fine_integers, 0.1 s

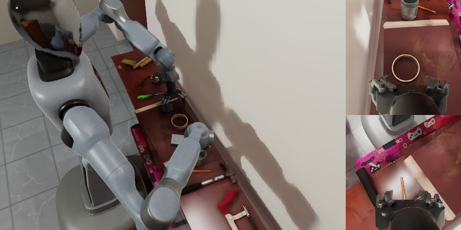R 353 -258 79, -5 13 -99, 51 85 8, 67. L 440 46 82, 3 -38 -92, -100 -2 -2, 92. Camera 82 -748 1201, 23 55 -80, 92 -40 0
35343,-25812,7865,-8090,-29427,-1671,6721,43985,4647,8210,20338,-19967,4309,9242

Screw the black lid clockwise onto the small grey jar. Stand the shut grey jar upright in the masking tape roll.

36053,-26473,8617,-9660,-28201,-3028,10299,43419,7545,7991,20171,-21437,3013,9076
